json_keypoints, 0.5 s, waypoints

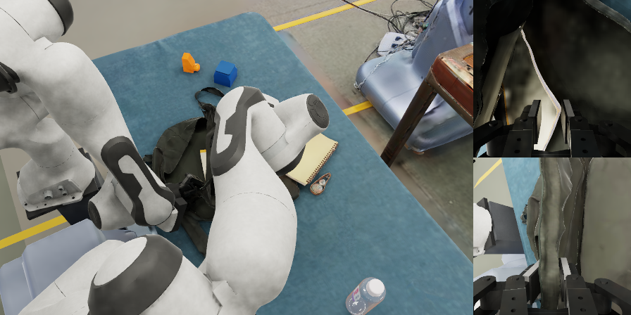R 392 3 217, -40 49 -77, 77 -26 -58, 14. L 332 8 45, 84 12 -53, -49 -24 -84, 19. Camera 172 -516 1048, 25 48 -84, 89 -45 0
{"right": {"points": [440.2, -56.4, 309.4, 378.8, 7.4, 226.7, 404.9, -1.6, 207.3]}, "left": {"points": [231.3, -6.0, 108.4, 322.8, 3.8, 29.0, 341.8, 13.2, 61.5]}}

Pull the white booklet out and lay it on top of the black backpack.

{"right": {"points": [434.6, -55.6, 309.1, 377.7, 5.9, 222.7, 393.2, 0.6, 211.0]}, "left": {"points": [241.2, -3.7, 104.3, 333.8, 7.4, 26.3, 352.2, 17.0, 59.1]}}
